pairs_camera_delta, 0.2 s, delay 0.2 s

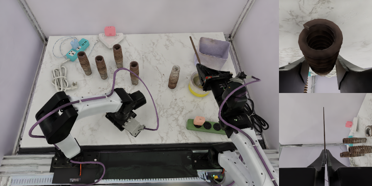R 238 -102 786, -16 -85 50, 1 51 86, 3. L -119 102 961, -17 37 91, -64 67 -39, 48. Camera 936, -1 -49 -87

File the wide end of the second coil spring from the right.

R: position x=+0 y=+0 z=+0 grip=-3 | L: position x=+1 y=+18 z=+27 rotation rx=-0.4 ry=+0.3 rz=-0.8 grip=-44
